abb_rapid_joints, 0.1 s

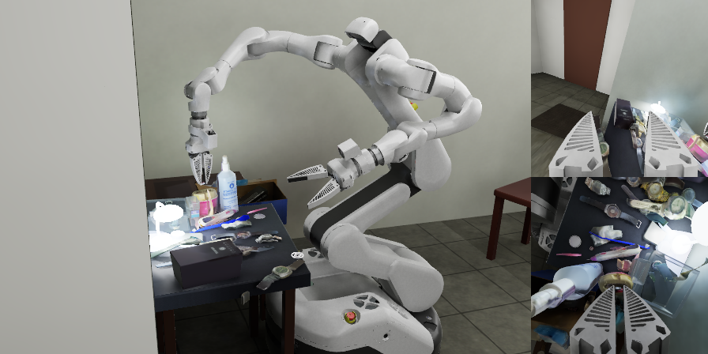R joints 55 -49 -126 -95 21 -23 63, 525 -250 142, -1 1 -100, 96 27 0, 16. L joints 124 -16 -9 -165 -16 23 -13, 349 259 261, 94 -1 -33, 9 -95 29, 119. Camera 973 1691 877, -32 -88 -34, -94 34 0
T_ROB_R: MoveAbsJ [55.4,-48.5,-126.2,-95.0,21.0,-23.2,62.6], vmax, fine, tool0;
T_ROB_R: g_MoveTo 15.7;
T_ROB_L: MoveAbsJ [124.5,-16.3,-9.0,-164.8,-15.9,23.1,-13.4], vmax, fine, tool0;
T_ROB_L: g_MoveTo 118.9;

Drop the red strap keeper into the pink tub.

T_ROB_R: MoveAbsJ [55.8,-49.2,-126.5,-94.2,20.2,-21.7,63.0], vmax, fine, tool0;
T_ROB_R: g_MoveTo 12.3;
